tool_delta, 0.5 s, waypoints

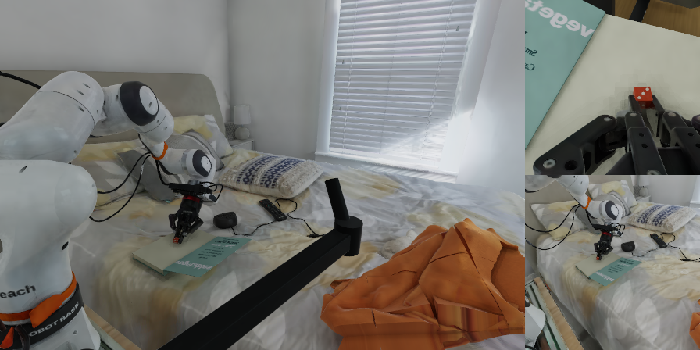R -293 529 856, -20 62 -76, -97 -2 24, 15. Camera 585, 0 32 95, 100 0 0

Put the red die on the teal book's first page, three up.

R498501498500499500491
